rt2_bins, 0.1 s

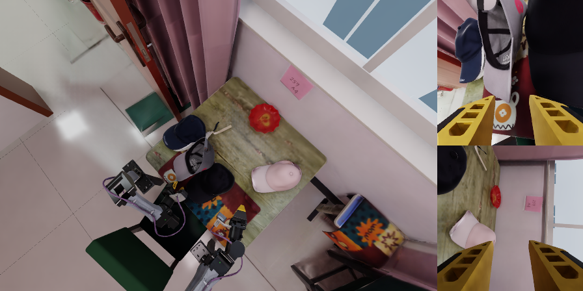R 310 -210 268, 83 53 -20, 17 10 98, 41. L 152 87 92, 82 30 -49, 0 -85 -53, 40. Camera 275 -113 1256, 16 18 -97, 73 -68 -1

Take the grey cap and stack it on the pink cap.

0 128 128 128 128 128 128 140 130 129 126 128 128 128 145
